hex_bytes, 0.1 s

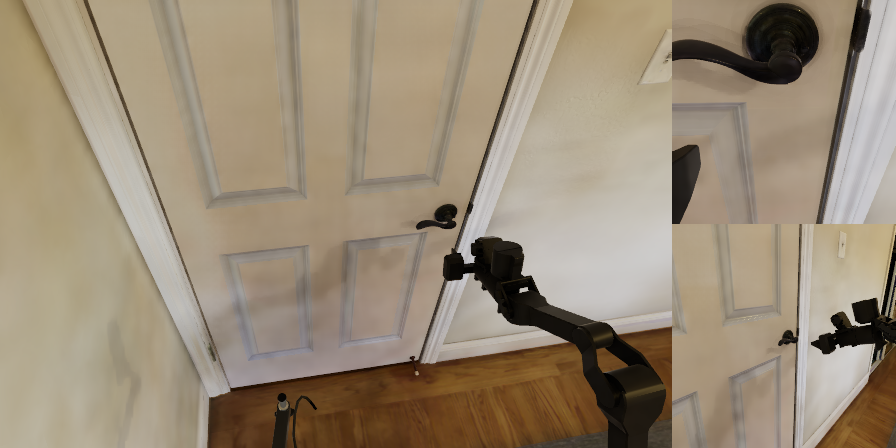R 349 807 710, -11 34 93, 99 -1 12, 86. Camera 948, 1 71 70, 100 -1 0

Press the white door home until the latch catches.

done
